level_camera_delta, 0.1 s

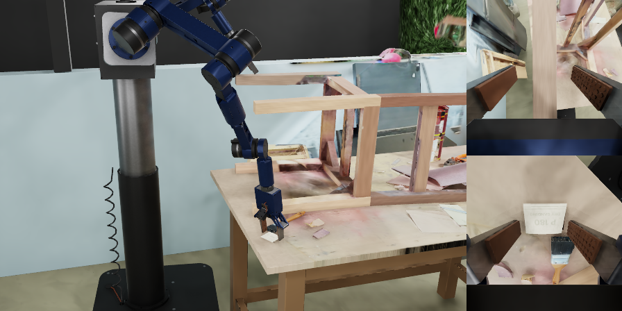R 134 829 1495, 13 98 12, -70 0 72, 66. L 91 385 2097, 57 82 8, 14 0 -99, 75. Base. Camera 842, 0 34 94, 100 0 0

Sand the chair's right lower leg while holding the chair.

R500500500500500500499 L500500500 B500500500
